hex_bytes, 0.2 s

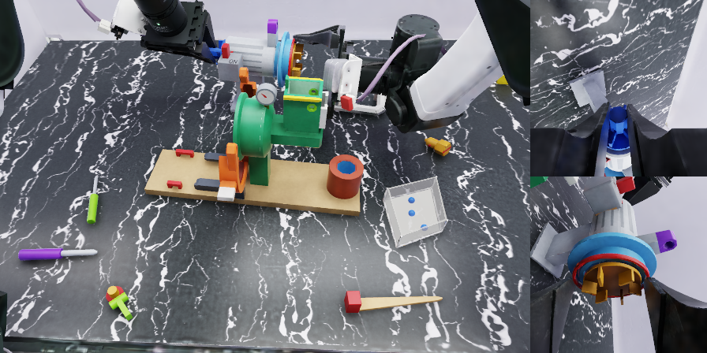R 49 377 600, -98 -1 20, 8 -94 34, 76. L -113 376 639, 11 87 49, 18 -50 85, 19. Camera 483, -1 74 67, 100 2 0

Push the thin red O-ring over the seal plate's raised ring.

8078018278008008009B9800800800800800800FFF
